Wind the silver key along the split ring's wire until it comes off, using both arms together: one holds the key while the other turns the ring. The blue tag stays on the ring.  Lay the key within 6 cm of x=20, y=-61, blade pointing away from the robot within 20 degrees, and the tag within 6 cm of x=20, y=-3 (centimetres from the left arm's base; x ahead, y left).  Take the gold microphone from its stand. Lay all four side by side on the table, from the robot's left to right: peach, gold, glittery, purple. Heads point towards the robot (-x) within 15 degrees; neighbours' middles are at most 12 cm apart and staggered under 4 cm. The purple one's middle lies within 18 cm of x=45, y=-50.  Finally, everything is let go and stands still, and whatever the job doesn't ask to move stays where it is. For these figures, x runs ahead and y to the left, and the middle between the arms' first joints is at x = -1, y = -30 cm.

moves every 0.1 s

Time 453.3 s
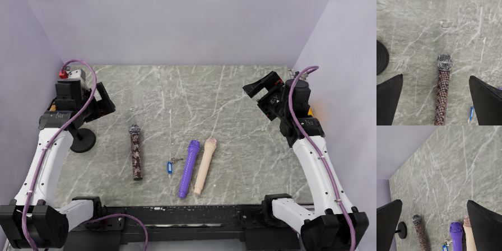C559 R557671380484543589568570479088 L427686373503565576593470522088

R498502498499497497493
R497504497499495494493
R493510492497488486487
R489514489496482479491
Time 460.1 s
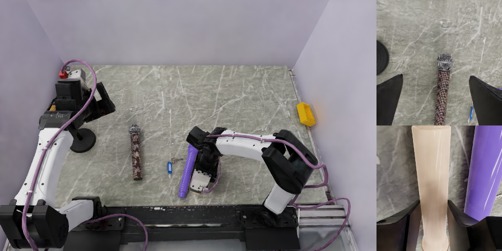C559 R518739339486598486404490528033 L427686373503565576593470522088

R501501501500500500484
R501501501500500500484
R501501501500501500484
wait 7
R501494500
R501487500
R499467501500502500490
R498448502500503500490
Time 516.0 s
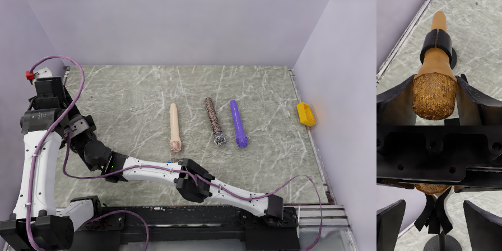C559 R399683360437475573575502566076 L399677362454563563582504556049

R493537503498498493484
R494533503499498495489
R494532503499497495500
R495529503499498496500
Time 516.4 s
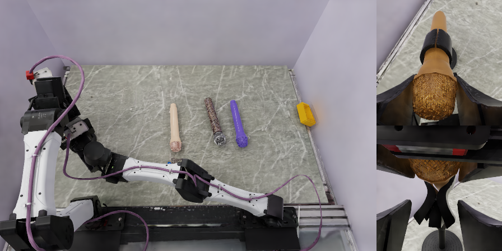C559 R398688360435477573575500567063 L399677362454563563582504556049

R497521503499499497500
R499513502499499499483
R500506500500500500483
R500501499500499501472
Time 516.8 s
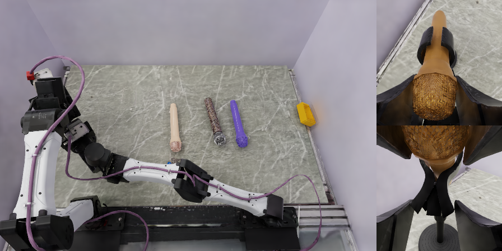C559 R397694360434480572574498568052 L399678362454564562583504556049

R501502499500500502477 L500498500
R502501500500501502472 L499497501
R503499501500502502483 L499495502
R503499501500502503484 L499495502
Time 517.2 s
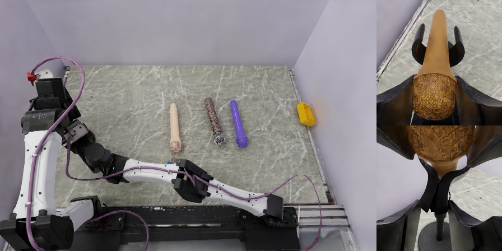C559 R397694360432480571573496568036 L399678362455564562583504556049

R503499501499502504485 L499495502
R503499501499502504486 L499495502
R503499501498501504490 L499495502
R503499501498501504490 L499495502
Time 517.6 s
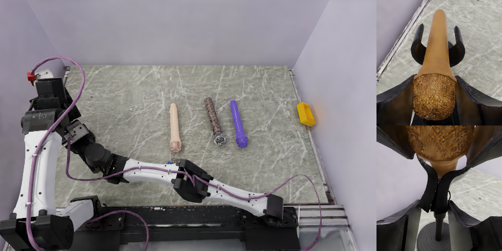C559 R397694360433479571573496568035 L399678362455564562583504556049

R502499501498501504490 L499495502
R501499501497501502490 L499495502
R501499500497501501490 L499496502
L499496502
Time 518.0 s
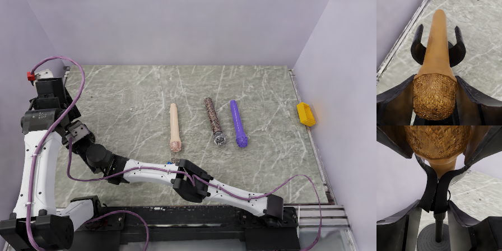C559 R397694360433478571573497568034 L399678362455564562583504556049

L499496502
L499496502
L499497502
L499498502
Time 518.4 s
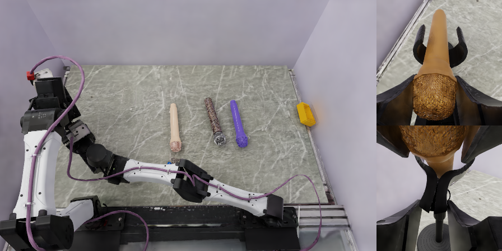C559 R398694361434478572574499567034 L399678362455564562583504556049

R499500498 L499498502
R498500498 L499499502
R498500498 L499499502
R498500498 L499499501
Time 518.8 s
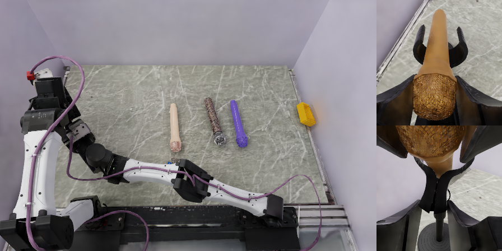C559 R398694361435479573574500567034 L399678362455564562583504556049

R499500498
hold
hold
hold
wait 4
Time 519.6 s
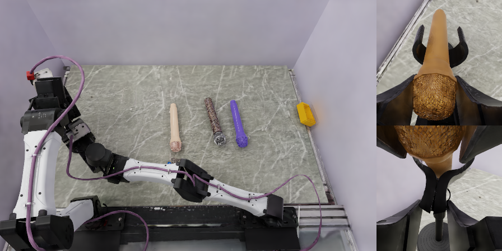C559 R398694361435479573575500567032 L399678362455564562583504556049

hold
R500501500501500500490
R500501500501500500491
R500501500501500500491
L500493501502500501490
L500487501
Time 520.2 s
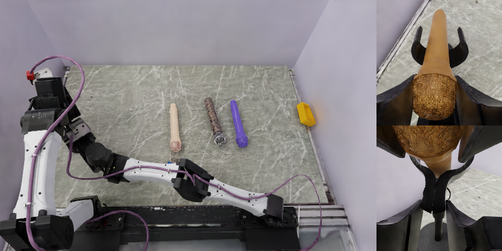C559 R398694361435479573575500567030 L399677362455564563583504556049

L500473500504499502490
L499459500506499503490
L501458499506500503490
L504465498504501503490
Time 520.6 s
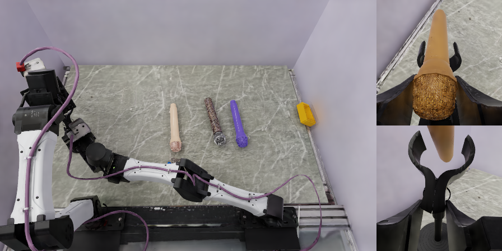C559 R398694361435479573575500567030 L398667363453557567582500557049

L506480497501502502490
L507489497499502502490
L506494498499502502490
L507494498499503502490
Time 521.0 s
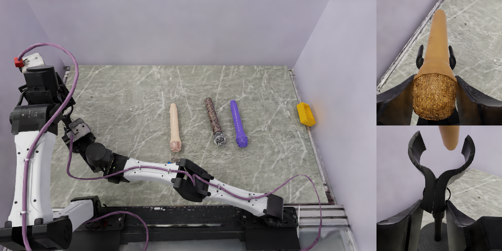C559 R398694361435479573575500567030 L400661364453554570583500556049

R499501500501500500538 L507492499500503502490
R499500500501500500538 L507491499500503502490
R500500500501500500528 L508490499501503503490
L509491499501504503490
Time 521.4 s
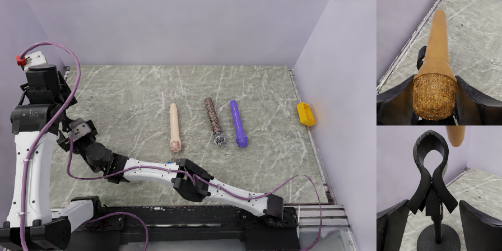C559 R398694361435479573575501567067 L402660364454552572584500554049

L509491499501504503490
L508489500502504503490
R504500495 L508488500503503503490
R508499490 L508486500504504503490
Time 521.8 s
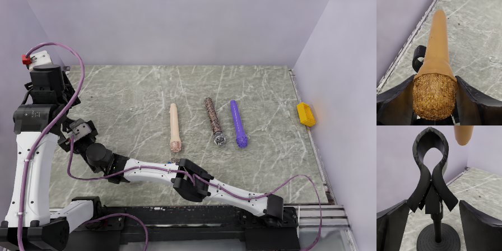C559 R398695361435479573575501567067 L404660365456552573586501551049

R521495479501500498500 L509485500505504503490
R533467468503500502500 L508484500505504503490
R548434468506501504492 L509484501506504503490
R556411475509503506492 L509485502505503503490
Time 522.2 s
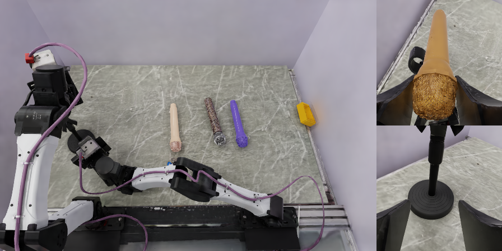C559 R408713352430496571571486569062 L407658365458549576588501548049

R563416490510505500486 L509486502505503503490
R567435502510506493491 L509487502505503503490
R568458508508506486485 L509488502505503503490
R569473511506506481490 L509488501505503502490
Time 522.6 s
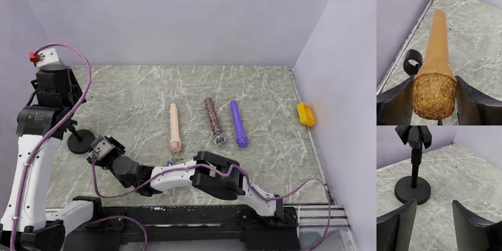C559 R427700349430498572570473567045 L410656366460546579589501545049

R574480514504506477485 L509490501504503502490
R578482515502506475491 L509492501504503502490
R578484514500505476491 L510494501503503502490
R575486512498504476500 L511495501503503502490
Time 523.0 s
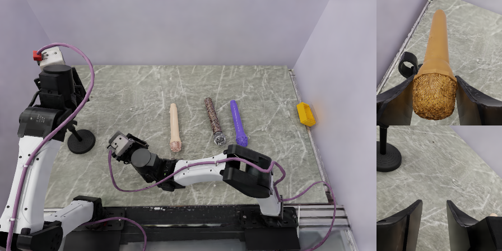C559 R449698352435514575564457564032 L413654367462544581591501542049

R574493510495502477500 L518499502503504502490
R575499508493501476500 L525503503503504502490
R575504506490500477500 L531509503503504502490
R574504505489499479500 L532512502502503501490
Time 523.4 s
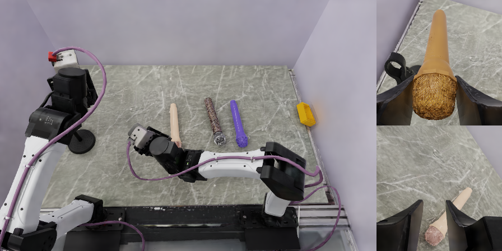C559 R470697355441532574555449566031 L421656368467542585594503535049

R575506504487499481500 L530515502502501499490
R578508502485498481500 L528515502
R581509501483497483500 L528518503501499498490
R582509500482497485500 L529520503
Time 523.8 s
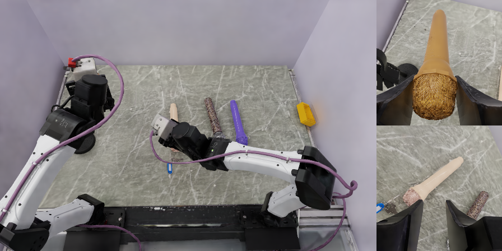C559 R492697358448551569548451573031 L432660368471541587595502531049

R580510498481496488500 L529522504500499499490
R575511495481496491500 L530522504500499499490
R571512492481495494500 L529522503500499500490
R568513490481494496500 L529521503500499500490
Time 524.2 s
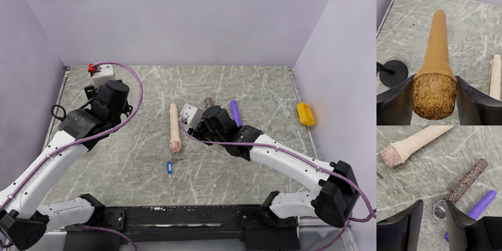C559 R516699361453565560547461579031 L442666369474542587596502528049

R569511490481494499500 L529521503500499500490
R570510490480493502500 L529522503501499500490
R568509489481493505500 L529522503501499500490
R562508487482492508500 L530522502501500500490
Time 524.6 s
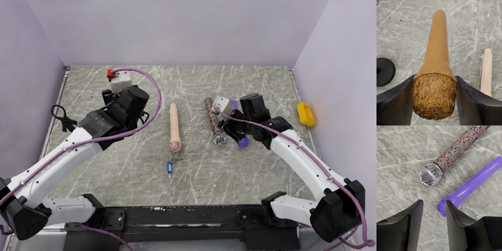C559 R541702363455575549551477583031 L452672370477542588597502525049

R553503486485491511500 L530521502
R546498488488491514500 L530521502501500500490
R524494490493491512500 L519516501
R505492491497490509500 L508510500
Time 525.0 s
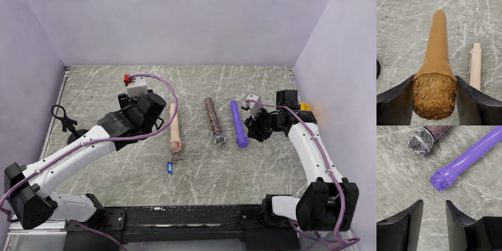C559 R559705362449576540554493584031 L462677371480542588598501522049

R490491490500490506500 L499505499501497501490
R489489493501492505500 L497503499501497502490
R492490496502495504500 L497504498500498502490
R493490497502496503500 L497504498500498502490
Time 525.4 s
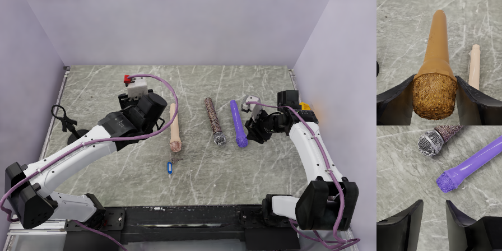C559 R557704360444575536550495587031 L462677371479541589597500523049

R495491498502497502500 L497504498
R497493499 L498504498
R498495499 L499503499
R499497499 L499502499
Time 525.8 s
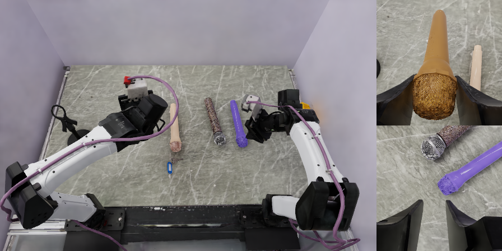C559 R556702360442574536548495588031 L461677371478541589597501524049

L499502499
L499502499
L499502499
hold
hold
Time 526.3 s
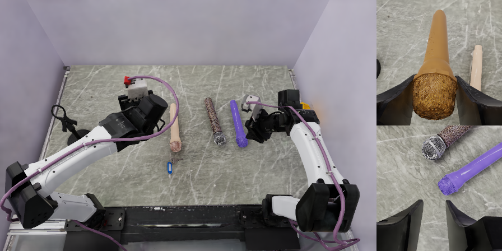C559 R556702359442573536547494588031 L461677370477541588597501524049

R512502502498501502500 L510507500
R524502502496502505500 L521513501500502501490
R526502502496502506500 L530517502500503501490
R522505501495502505500 L533517503501503500490
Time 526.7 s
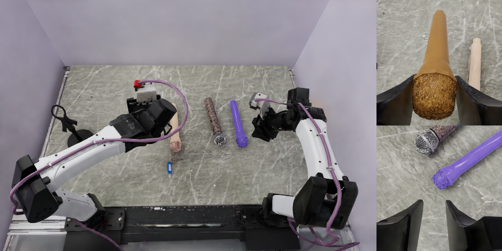C559 R562701361442572537551497586031 L467683370479543588598506521049

R508506497496499504500 L533513506503502497490
R501504497497498503500 L533510507504502496490
R500503498498499502500 L534509507505502495490
R502503499 L535508507505502495490
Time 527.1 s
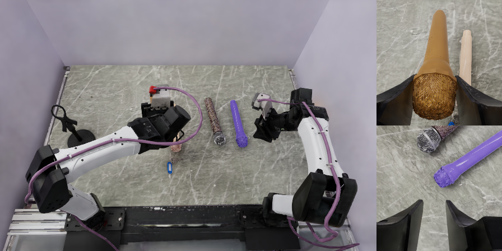C559 R562702360440572535549498587031 L476690370481543588598507517049

R502503500 L536508507505502495490
R502503500498500502500 L537508508505502495490
R502503500 L537505509506502495490
R502503500 L539502509506502494490
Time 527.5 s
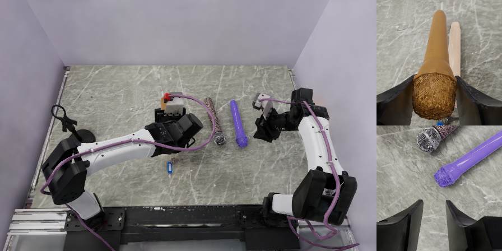C559 R563702360439571534549500587031 L485698370484543589599510513049

L540499510507503493490
L541498510507503493490
L540499510507503493490
L541499510507503494490
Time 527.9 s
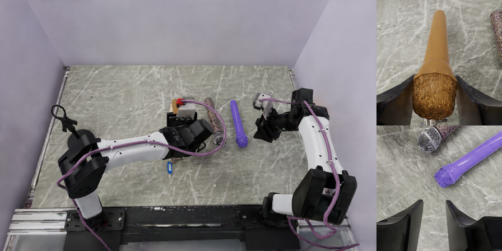C559 R563702360438571534549500587031 L496704371488541590599508510049

L541500510507503494490
L540501510507503494490
L537505509506503495490
L534508509506503495490
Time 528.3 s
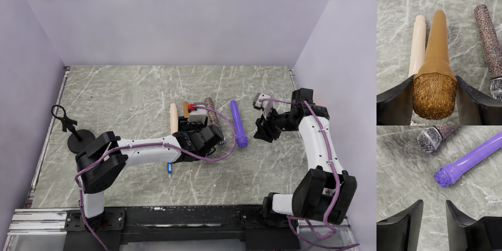C559 R563702360438571534549500587031 L504709372491539591599507507049

L528516508505502495490
L524523508505502495490
L517529507505501495490
L511536506504501496490
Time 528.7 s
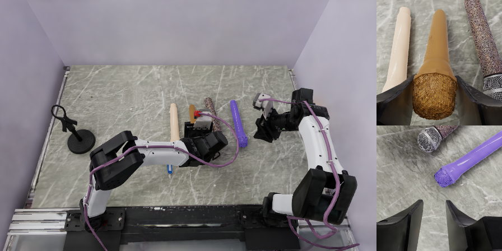C559 R563702360438571534549500587031 L510720373493537593600505506049

L506535504503501497490
L506535503502502498490
L506529502
L507523502
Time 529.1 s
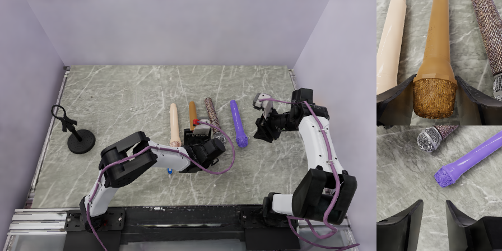C559 R563702360438571534549500587031 L510731374492535593600504507049

L507519502
L506518501
L505518500
L504517500
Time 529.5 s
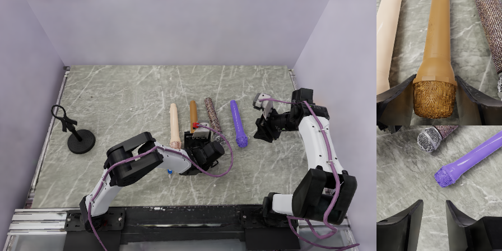C559 R563702360438571534549500587031 L511736374493534594600503507049

L504512500
L504509500498503500490
L504506499498503501490
L503505499498503501490
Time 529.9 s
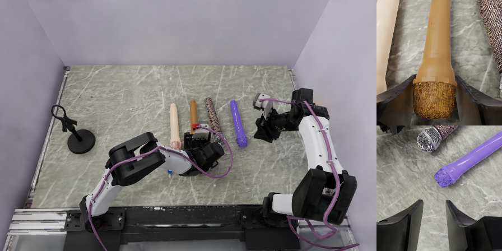C559 R563702360438571534549500587031 L511737374493533594600502507049

L503505499498503501514
L503505499498503501513
L503505499498503501512
L504503500
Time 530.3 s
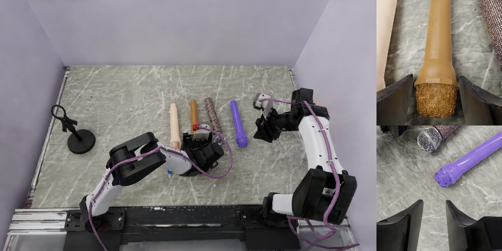C559 R563702360438571534549500587031 L511738374493534594600503506061

L503501500
L502499501
L501499501
hold
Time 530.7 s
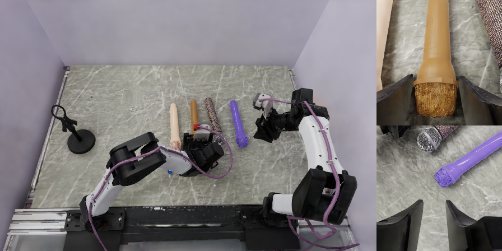C559 R563702360438571534549500587031 L512739374495535593600504504061

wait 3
L500492500
L500486499
L499467496
L499448494
L493436489496504498500
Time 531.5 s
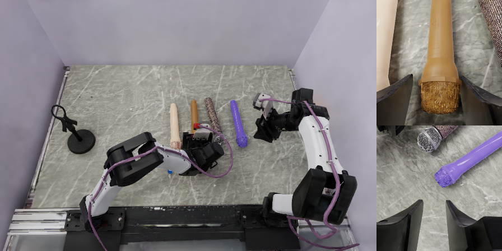C559 R563702360438571534549500587031 L510735373494537593600507503061

L490429486493509495500
L484441484490515494492
L475462482487520496492
R494503499500498500500 L469482481488525500489
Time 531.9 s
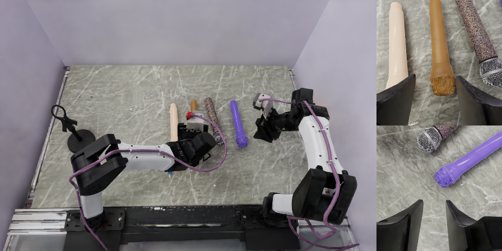C559 R563702360438571534549500587031 L506717368510543590599498490054

R488506498499497500500 L468490482490529500495
R471514495500491500500 L473485481496532498492
R456521493500486499500 L481476482502535494495
R438528491501481499495 L486468484509537492494
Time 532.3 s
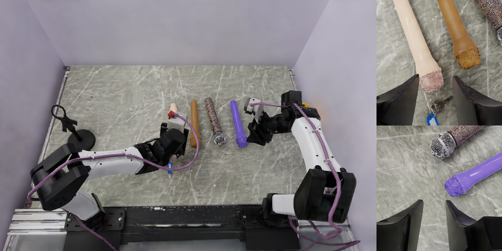C559 R554707357434571525539503592030 L493717362531551580594498465045

R430531492502479499495 L487467484514538492500
R426534495503479499495 L487466483519539493500
R426537498504479499500 L487465482524540494500
R425536500505480499500 L488463482529540495500
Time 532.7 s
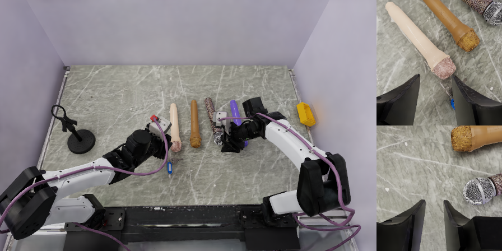C559 R530718351430571504511506599025 L483712358556540572579500439043

R424535501506480500500 L489462481532539496500
R429530503507482500500 L489462479536539498500
R433526505507483501500 L489463477539538499500
R442515511509487503500 L489465476540537501500
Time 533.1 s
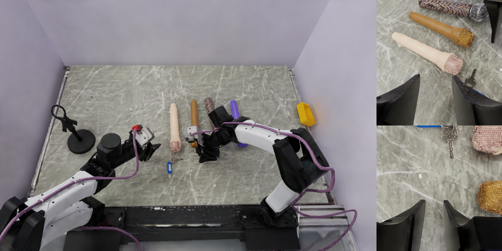C559 R510732346433573485488509599025 L474706355576520562559519421043

R447507514510489504500 L489467474541536502500
R460501513509492504500 L493470475538532503500
R470498511508495503500 L496474475534529503500
R480495511507497503500 L501478477527524503500
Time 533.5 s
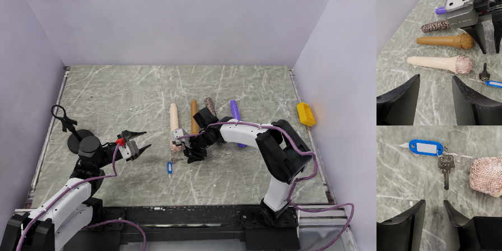C559 R501735347433572481479506598025 L468700352588506547540545420043

R486494510506499502500 L503482480521519502500
R489493510506499502500 L504488484513514501500
R490494509506499502500 L503493488508509500500
R490494509506499502500 L502495492505506500500
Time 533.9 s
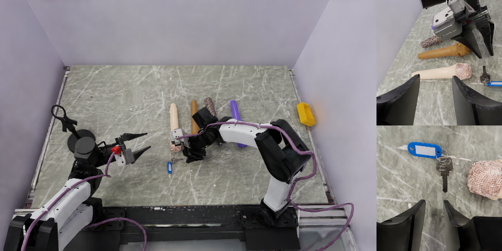C559 R500735347432571482479505598025 L469697348593501537530555422043

R490494509505500502500 L501497494503504500500
R491495508505500501500 L501498496502503500500
R494496506504500501500 L501498497
R498499503 L500498497
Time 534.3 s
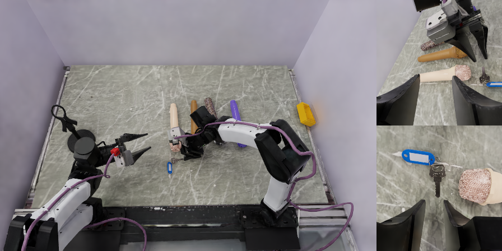C559 R497733349431571484478501598025 L469697347594500534528557422043

hold
hold
hold
hold
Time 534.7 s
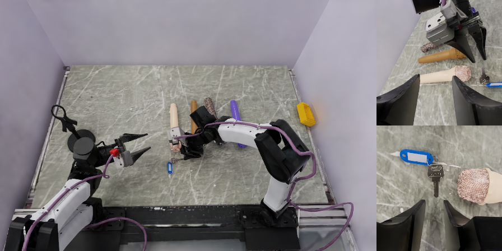C559 R497733349431571485478500598025 L469696347594500534528557423043

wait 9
R499502499
R497505498
R496505498
R494507498
R494509497499499499500
R494510497
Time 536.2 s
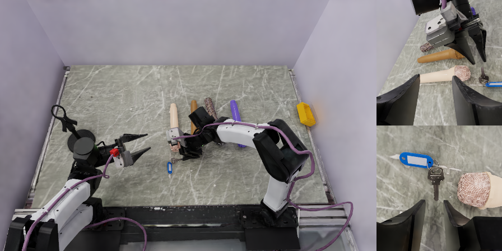C559 R496734349431571484478500598025 L469696347594500534528557422043

R493509498
R492508499
R491507500
R491507501
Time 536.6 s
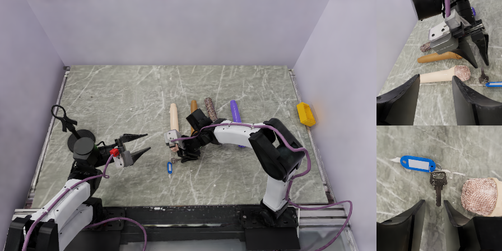C559 R494737348432571483477501597025 L469696347594500534528557422043

R491507501
R493505502501500500500
R495503502
R496502503
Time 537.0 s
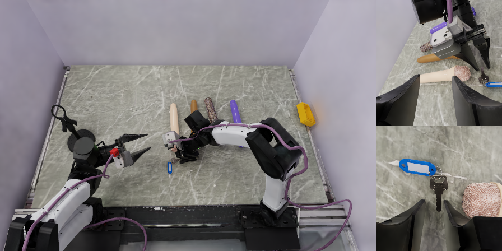C559 R493738348432571483477501597025 L469696347594500534528557422043

R496501503
R496501503
R497501502
R497500502
